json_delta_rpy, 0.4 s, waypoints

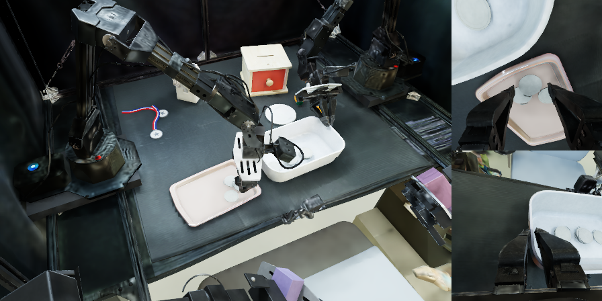R -144 -167 72, -86 8 -51, -3 98 20, 5. L -196 136 26, 0 0 -100, -93 36 0, 47. Camera -635 377 680, 62 -28 -73, -41 -91 0

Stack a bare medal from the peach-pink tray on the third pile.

{"right": {"position": {"x": 0.0, "y": 0.2, "z": 0.0}, "grip": 0.01}, "left": {"position": {"x": 0.5, "y": 0.5, "z": -12.5}, "rotation": {"roll": 0.0, "pitch": -0.1, "yaw": 0.0}, "grip": 0.75}}
